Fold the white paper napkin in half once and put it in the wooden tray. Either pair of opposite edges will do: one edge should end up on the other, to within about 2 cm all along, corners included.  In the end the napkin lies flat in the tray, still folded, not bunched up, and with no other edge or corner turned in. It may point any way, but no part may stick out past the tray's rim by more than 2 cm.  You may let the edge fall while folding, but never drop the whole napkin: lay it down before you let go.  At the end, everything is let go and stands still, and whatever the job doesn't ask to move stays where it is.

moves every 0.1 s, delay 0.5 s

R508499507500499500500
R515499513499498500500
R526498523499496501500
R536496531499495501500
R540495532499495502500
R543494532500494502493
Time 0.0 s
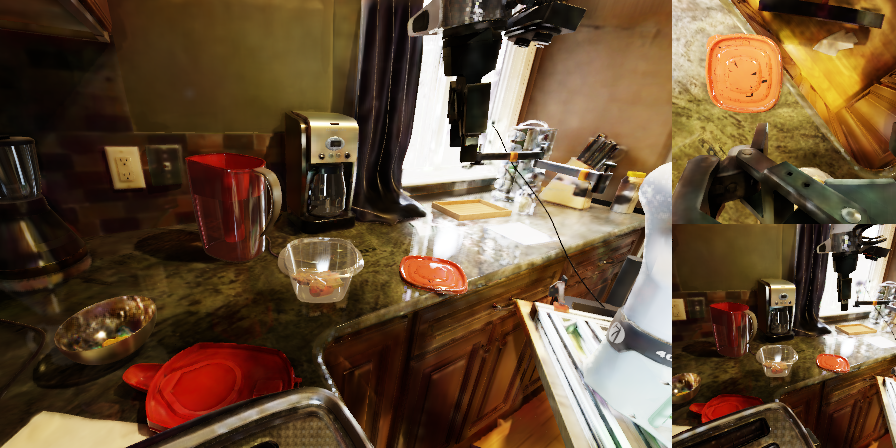C522 R551518362515598511482514403083e657449326

R544494531500494501493
R545495532500494501494
R537496525500495501500
R537497525499495501500
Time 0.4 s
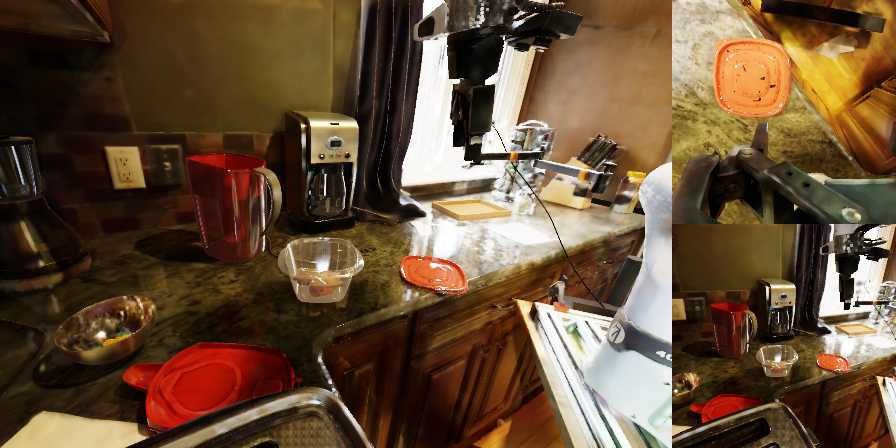C522 R558517371514598510485512402082e661450325

R538497526499494501500
R541496530499494501500
R535497525500495501500
R536497525500495501493
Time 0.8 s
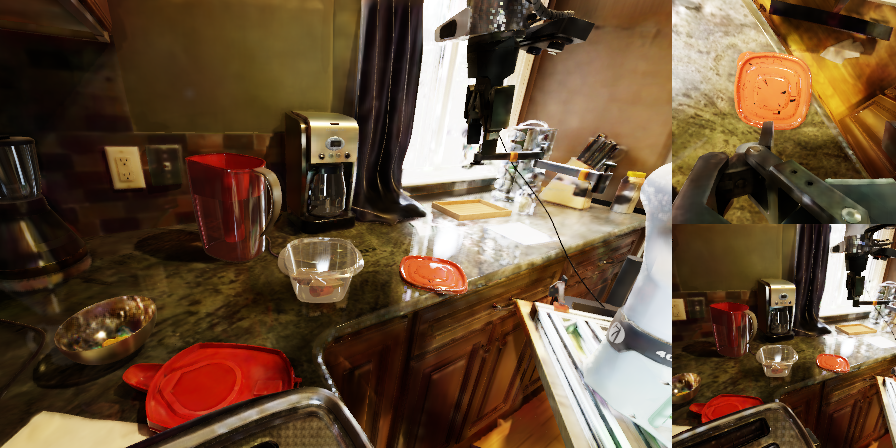C522 R568516379513599510489511401076e668453324

R538497526500494500493
R541496529499494500495
R535497524499495501500
R535496524499495501500
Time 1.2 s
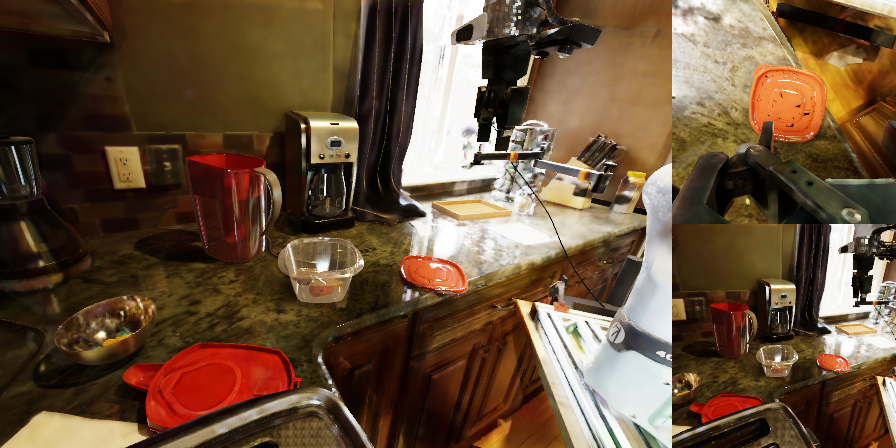C522 R578515388511599509493510401075e673456323

R537496526499494501500
R540495529499494501500
R534495524499495501500
R535494524499495501493
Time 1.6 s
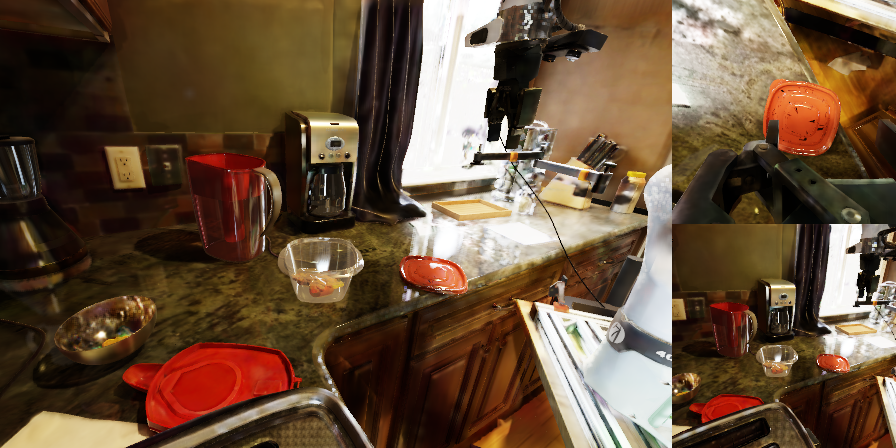C522 R586515396510599508497509400069e676459322

R536492526500494500493
R540491530500494500495
R533492525499495500500
R534492526499495501500
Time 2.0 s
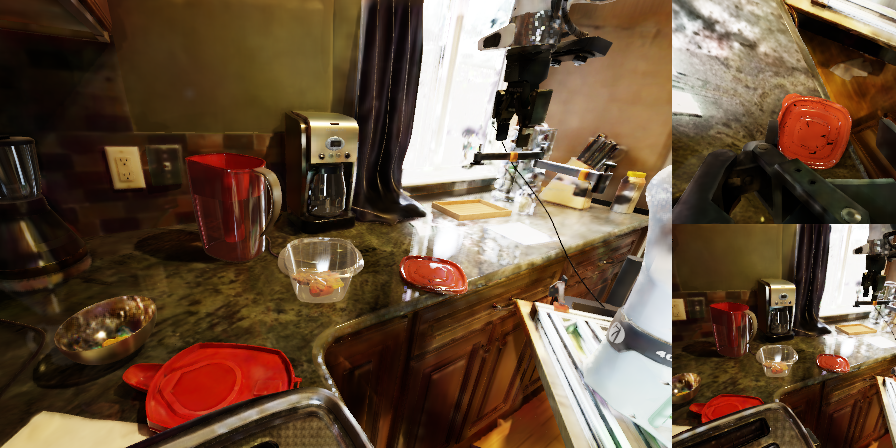C522 R596515404508599508502507400068e680461321

R536491528499495500500
R540491531499494500500
R533492525499495500500
R534492526498495500493
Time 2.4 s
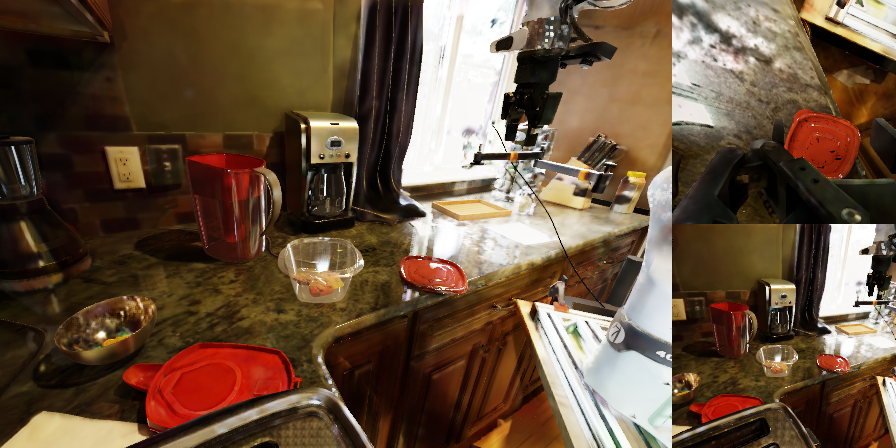C522 R604514411507599508506507400062e682463321

R535492528498495500493
R539491532498494500495
R533492527499495500500
R533492528498495499500
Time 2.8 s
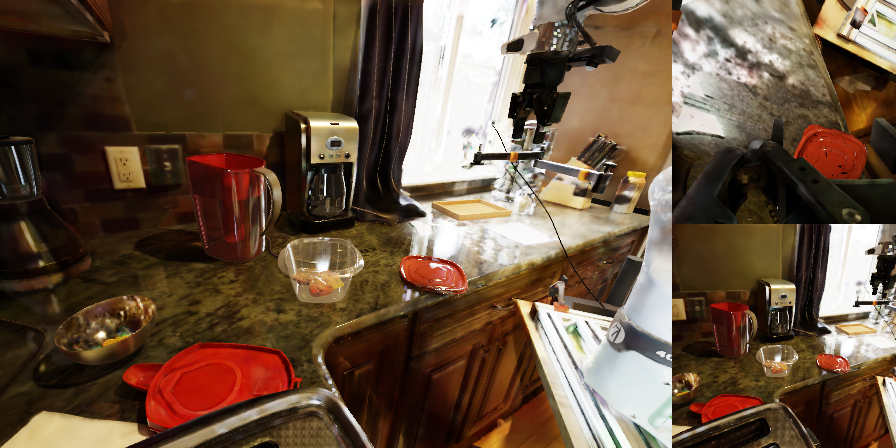C522 R614513420505600507511506401062e683463322

R534492529498495499500
R537492533498494499500
R530492528498495499500
R530492529498495499493
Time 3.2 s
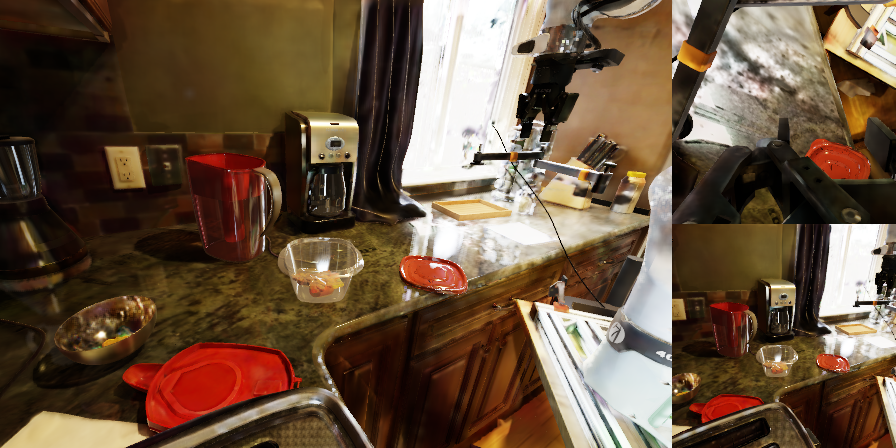C522 R624512428503600506515506401056e684464324

R531491531498494499493
R535491534498494499495
R530491529498495499500
R531492529498495499500
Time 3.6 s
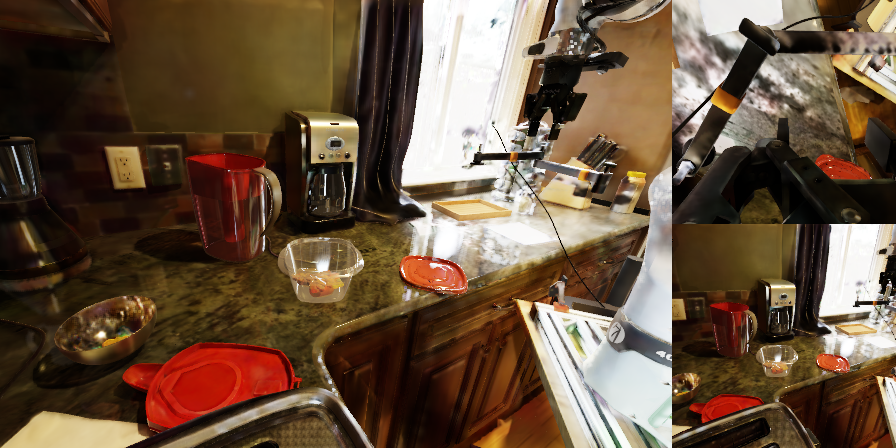C522 R633512434502600505519505402056e684463326

R532493531498494499500
R536494534498494499500
R530494529498495499500
R530498529498495499494
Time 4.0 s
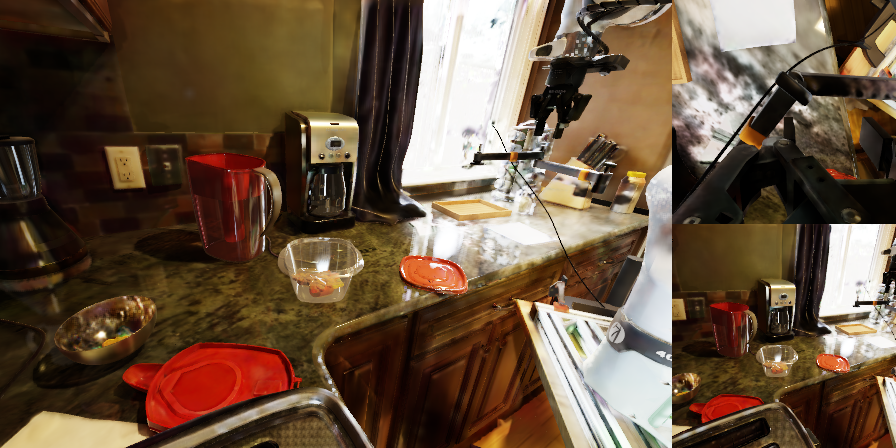C522 R642511443501600504524504403049e683462331

R531502529498494499494
R535507532498494499495
R529505527499495500500
R526512525499496500500
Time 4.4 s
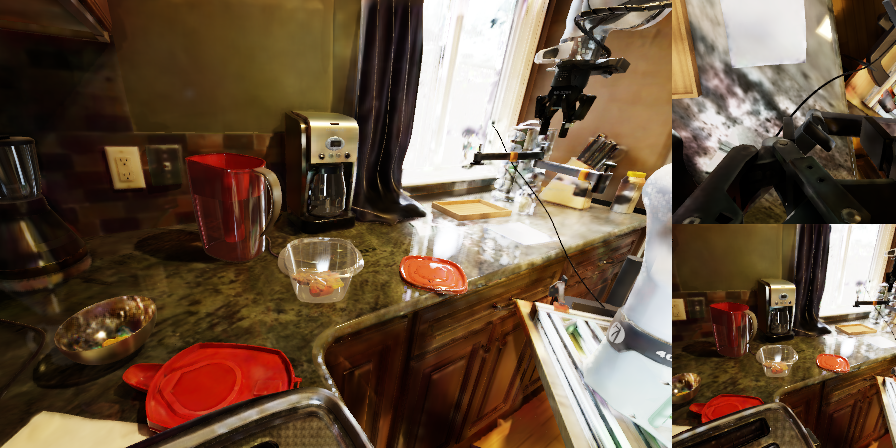C522 R650511451500600503527503404049e683462335

R524518525500496500500
R526526527501496500500
R520521524501496500500
R516526520501497500500
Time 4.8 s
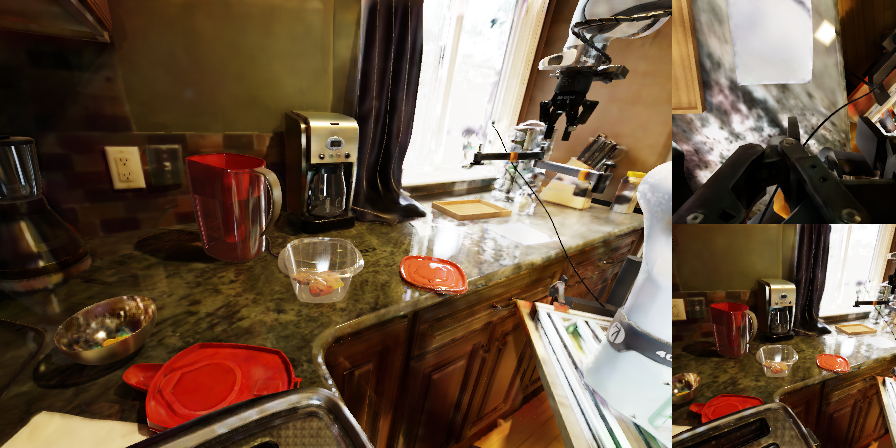C522 R660515458500600501532501405043e683463341

R513530517502497500500
R512537516502497500500
R508532513502497501500
R505536510502497501500
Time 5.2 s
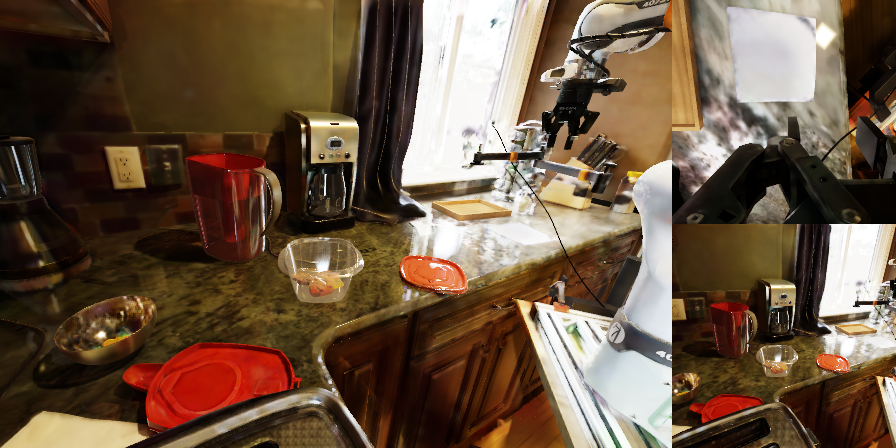C522 R666522462500600499534499406043e684464345

R502539509503498502500
R502545508503498502500
R500538508503498502500
R499539508503499502500
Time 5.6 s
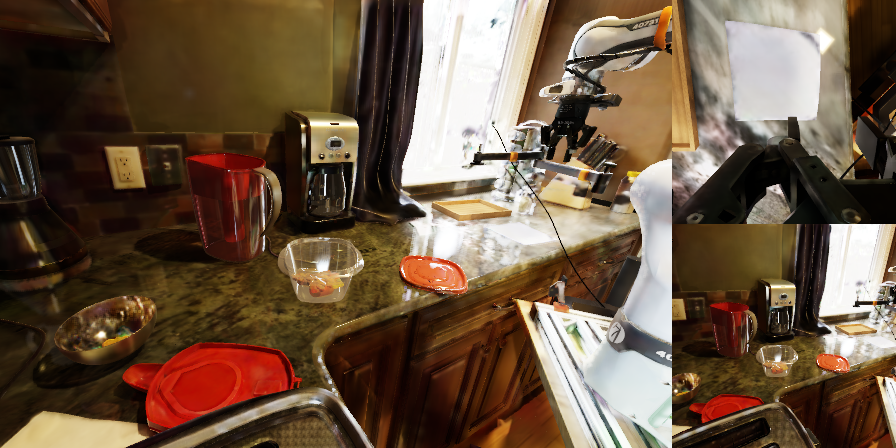C522 R671532465501600498535498406043e685465347

R499539508503499502500
R499540508503500502500
R499538508503500502500
R498533508503501503500
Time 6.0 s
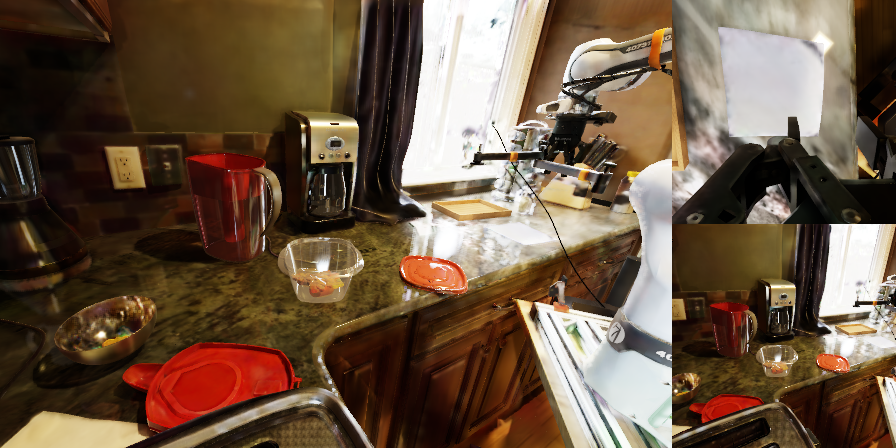C522 R673545465502600498536497407043e688468348

R497527508503501503500
R497521508503501502500
R498517509503501502500
R498514509503501502500
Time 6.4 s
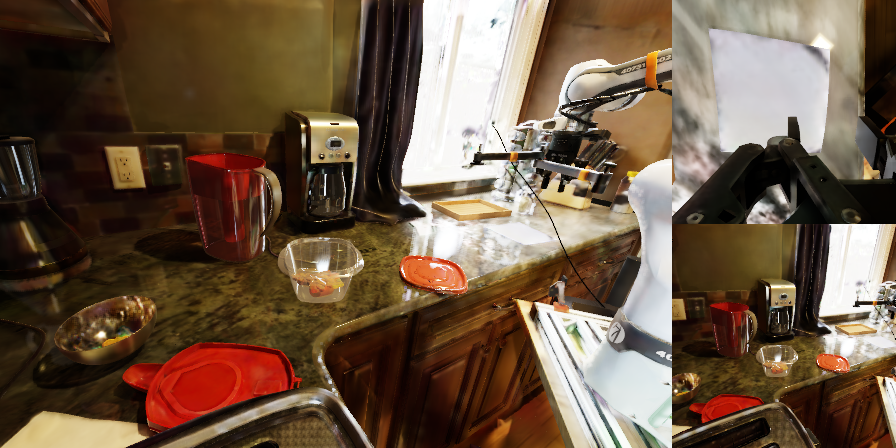C522 R674556465502600498537497407043e690470349

R498513509503501502500
R498512509503501502500
R498513508503501502500
R498512508503501502500
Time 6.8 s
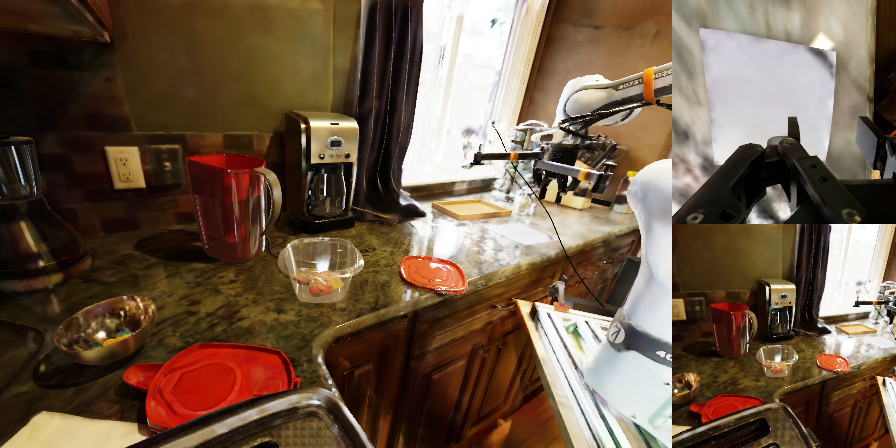C522 R674562465501600498537497407043e691472350

R498509508503501502500
R497506509503501502500
R497504509503501502500
R497503509503501502500
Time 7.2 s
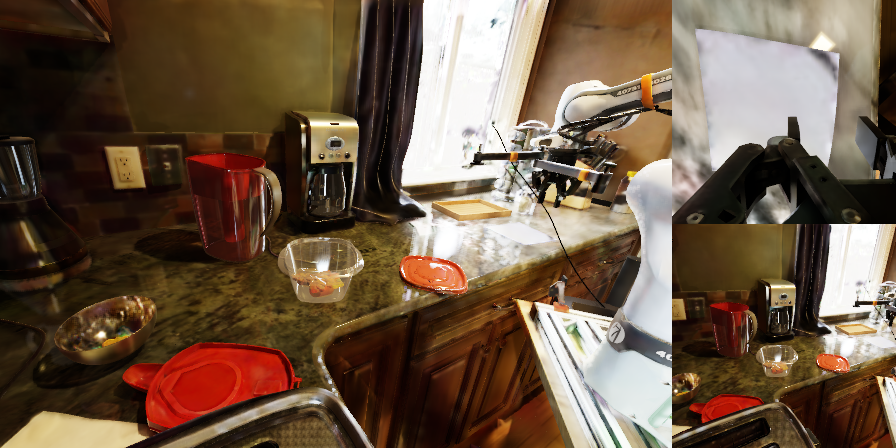C522 R674565465501600498537497407043e692473351

R498503509503501501500
R498503509503501501500
R498503507503501502500
R498502505
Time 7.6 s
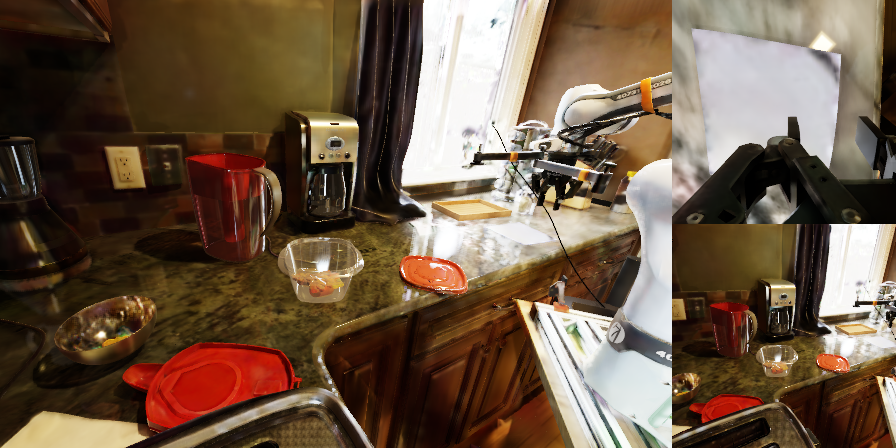C522 R674567465501600498537497407043e693474351

R500501503
hold
hold
R501498500
R502498500
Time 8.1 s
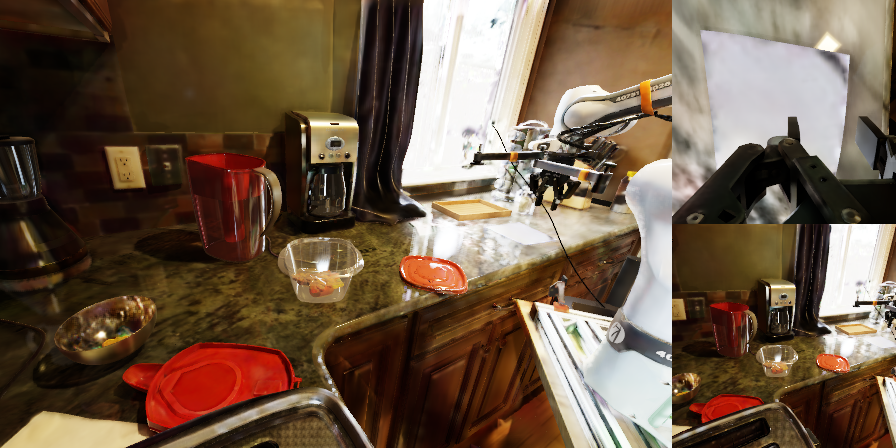C522 R673567467500600500537500407043e693475351

R502498500
R502498500
R502498499
R501498499
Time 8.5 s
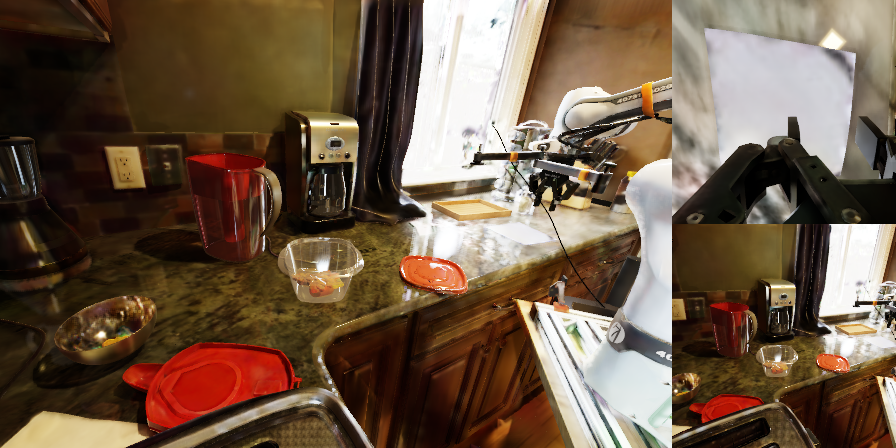C522 R673568467499600501536501407043e695476351

R501499499
hold
R500507493
R499514488
R497527480
R495537473
R494537473
R493536475
R493532479
R494529483
R494526488
R495523492
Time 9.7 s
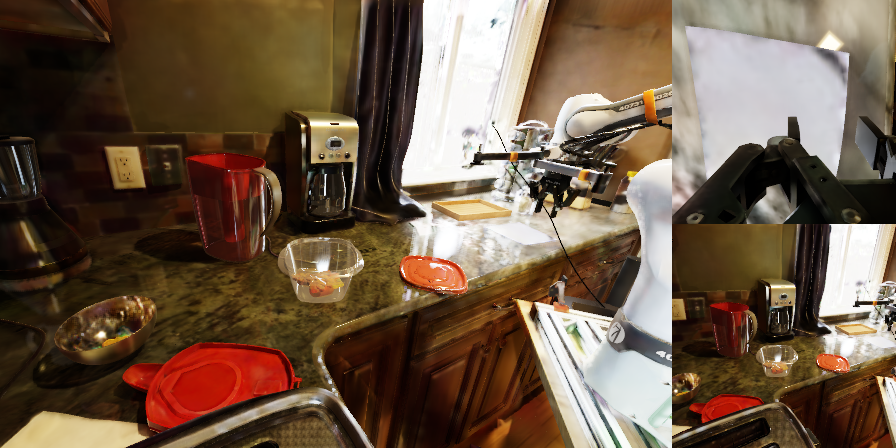C522 R673575462500600500537500407043e695476349

R495520494
R495518496
R495516498
R494516499
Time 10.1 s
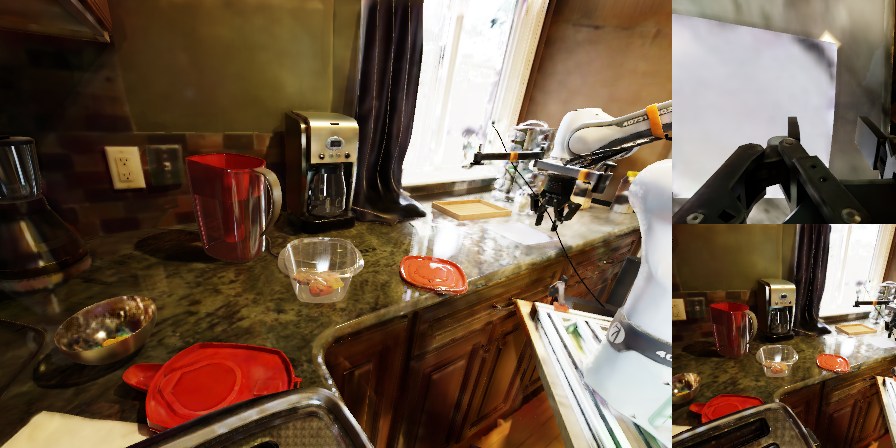C522 R672583457501600500537500407043e696477347

R494516500
R494514500
R494512500
R494510500
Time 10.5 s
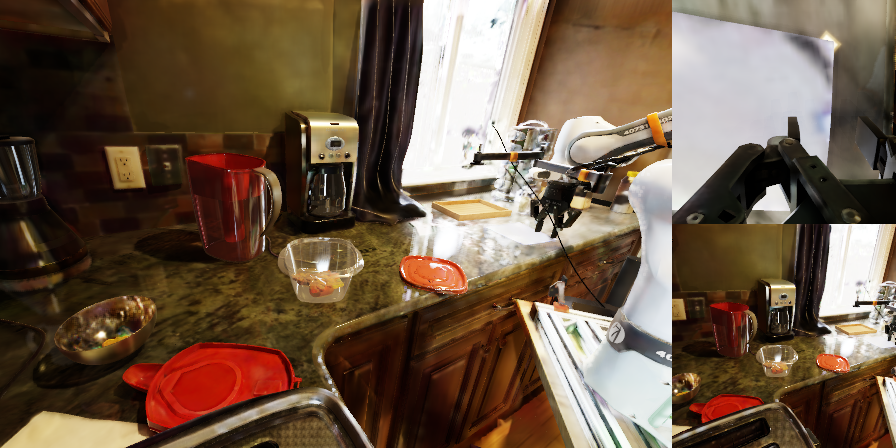C522 R673587456501600501537500407043e697478347

R495509500
R495508500500500501460
R495507500500500501460
R495506500500500501460
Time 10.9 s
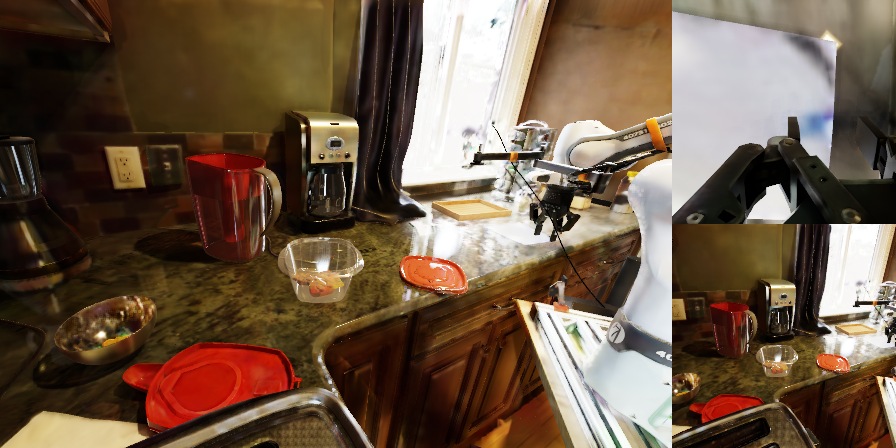C522 R673590456501600501537500407043e697479348

R495506500500500501469
R496506499500500501477
R497504499500500501486
R498503499500500501492
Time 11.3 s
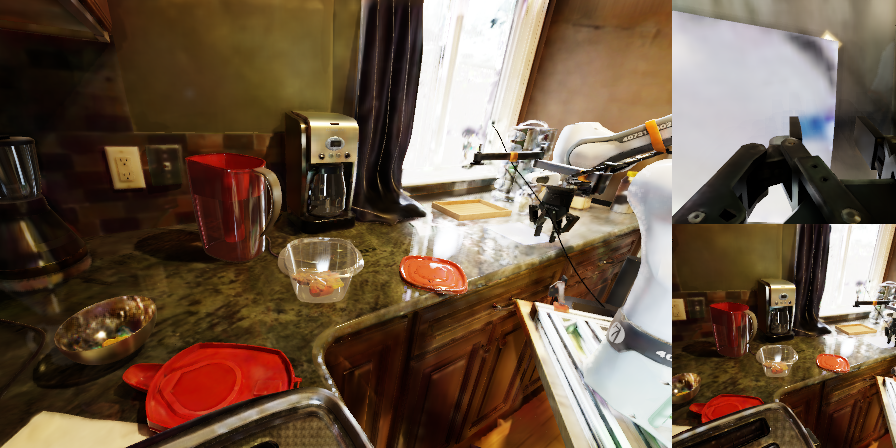C522 R672590456501600501537500407027e698479348

R498503499500500501492
R498503499500500501492
R498502499
R498502498
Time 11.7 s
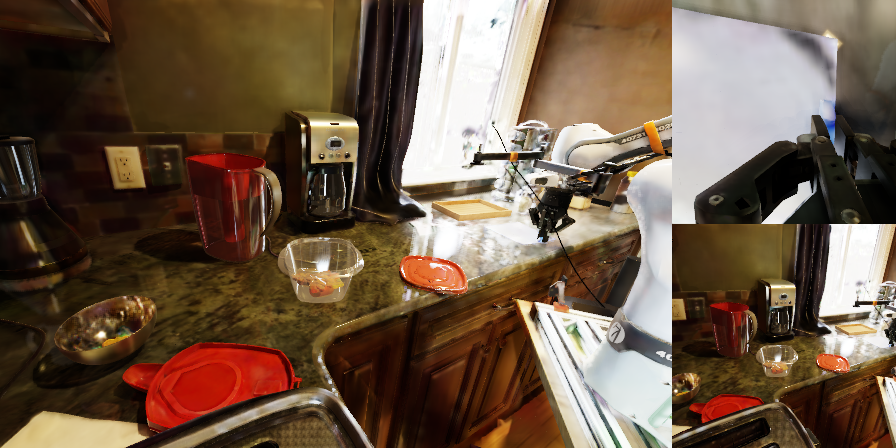C522 R672591456501600501537500407009e698480349

R498502498
R499502498
R499502498
R499502498
R499502498
R499502498
R499502498
R499502498
R499502498
R499502498
R499502498
R499502498
R499502498
R499502498
R499502498
R498495501
R497487504
R495473509
R494458515
R493447522
R494441525
R492442529497501499492
R490445532496501498492
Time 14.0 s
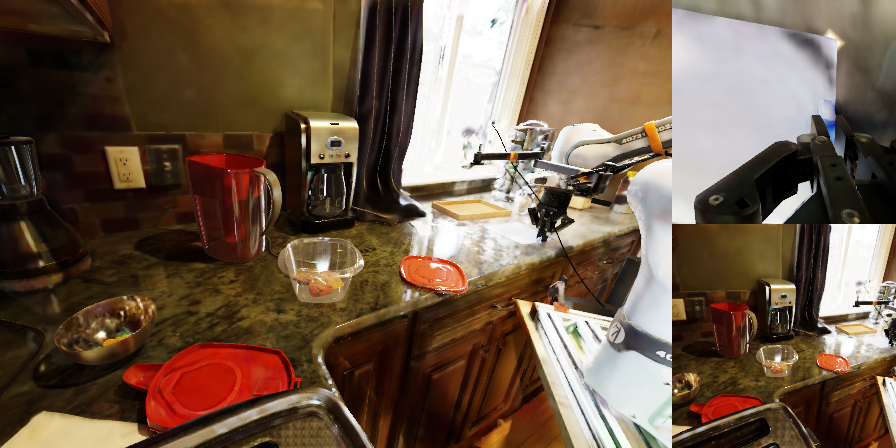C522 R670589458499600502537502407009e698480349

R488448536496501498492
R486449539496502498492
R485450540496502497492
R485450539497503497492
